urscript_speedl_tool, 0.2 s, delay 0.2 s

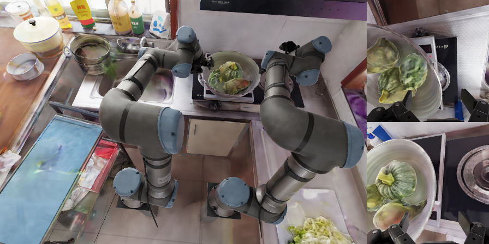R 467 775 772, -32 88 35, 95 32 4, 87. L 119 772 798, 32 89 32, -94 26 22, 87. Camera 1055, 2 86 51, 100 -2 0

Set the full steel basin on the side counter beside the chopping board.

speedl(in_tool([0.000, 0.000, 0.000, 0.00, 0.00, 0.00]), a=5) # right
rq_move(0) # right
speedl(in_tool([-0.002, 0.007, -0.001, 0.04, 0.02, -0.03]), a=5) # left
rq_move(0) # left
